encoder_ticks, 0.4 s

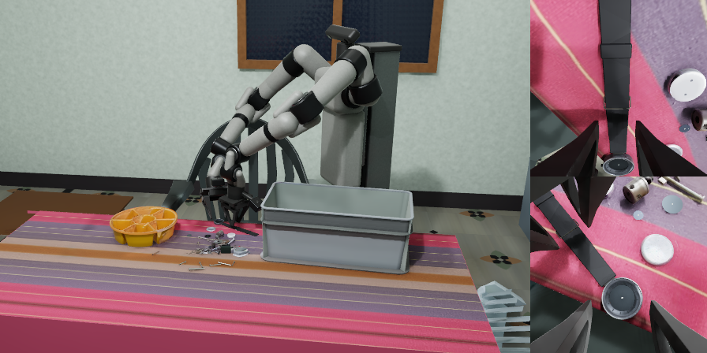R joints -39 34 -63 -87 18 18 -38, 444 -4 24, 7 63 -77, 99 -11 0, 46. L joints -65 20 -91 -75 -113 -50 5, 407 70 28, 4 -6 -100, 85 53 0, 29. Camera 922 1757 829, -33 -88 -34, -94 35 0
1607,2438,1328,1057,2247,2251,1617,46,1305,2271,1007,1197,760,1474,2110,29

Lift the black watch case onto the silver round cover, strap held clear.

1614,2427,1331,1069,2241,2244,1622,47,1315,2270,1004,1205,754,1479,2106,31
